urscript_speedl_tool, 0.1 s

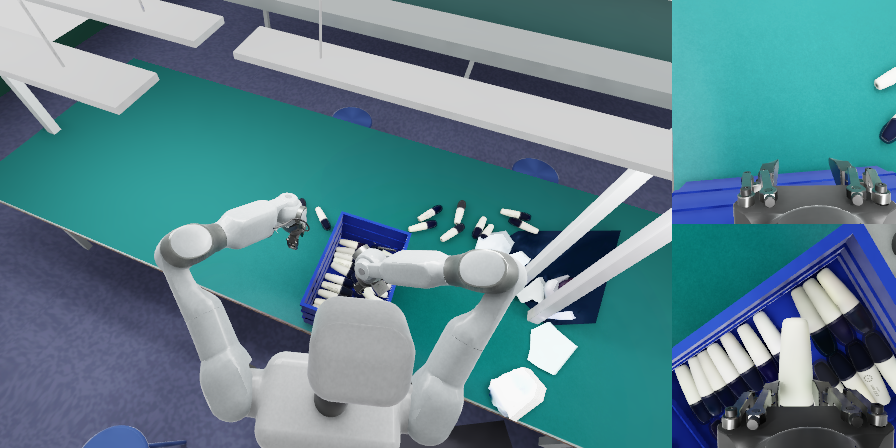R 137 1214 519, 4 98 19, -79 15 -60, 34. L -111 1180 693, 2 99 17, 34 -16 92, 57. Camera 1444, 2 83 55, 100 -3 0

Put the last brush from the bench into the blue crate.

speedl(in_tool([-0.001, 0.020, 0.137, -0.17, -0.08, -0.67]), a=5) # right
rq_move(199) # right
speedl(in_tool([0.070, -0.006, 0.001, -0.02, 0.04, -0.06]), a=5) # left
rq_move(91) # left
